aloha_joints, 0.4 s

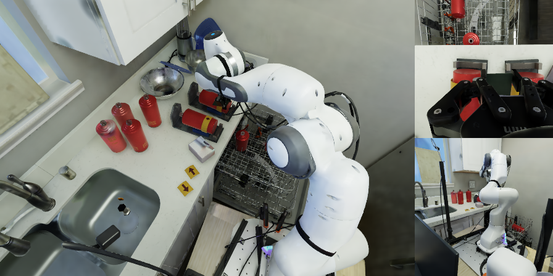R joints 41 25 11 -84 -16 103 -32, 477 -462 159, -19 -9 -98, 1 100 -9, 46. Camera 249 197 878, 25 -50 -83, -89 -45 0
[0.717, 0.435, 0.196, -1.467, -0.282, 1.806, -0.551, 0.52]

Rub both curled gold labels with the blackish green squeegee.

[0.804, 0.672, 0.122, -1.085, -0.418, 1.565, -0.516, 0.34]
